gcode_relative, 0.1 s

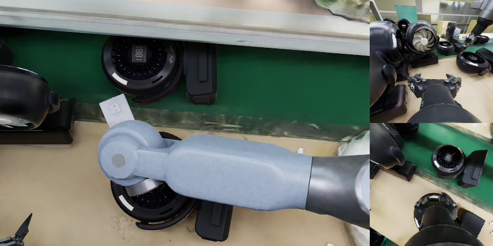R 437 82 104, 18 10 -98, 47 -88 0, 39. L 290 334 107, 77 -20 -60, -25 -97 1, 103. Camera 304 -30 993, 21 2 -98, 8 -100 0

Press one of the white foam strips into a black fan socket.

T1 G91 G1 X0.1 Y0.1 Z0.4 A0.0 B-0.1 C-0.2 S51.5
